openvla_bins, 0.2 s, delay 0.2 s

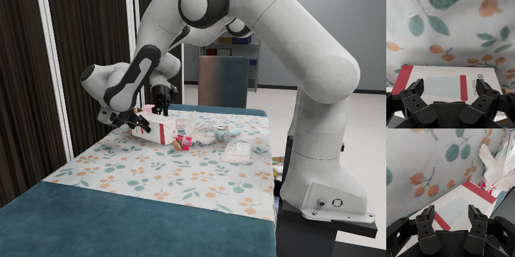R -143 -53 1226, 15 87 -47, 58 -46 -67, 54. L -218 1 1109, 39 56 73, -81 -17 57, 85. Camera 437, 0 -94 -34

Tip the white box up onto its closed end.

125 129 125 128 127 127 165 131 126 131 128 128 128 255
